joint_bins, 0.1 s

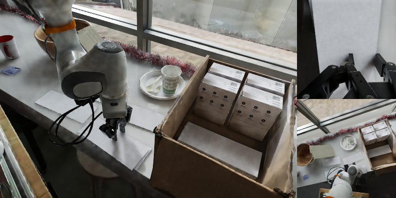R joints -18 25 -3 -150 -2 176 61, 373 -150 17, -2 -1 -100, 98 19 -2, 40. Camera 134 -542 603, 52 53 -68, 73 -69 2

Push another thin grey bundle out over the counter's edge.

128 128 128 128 128 128 128 115
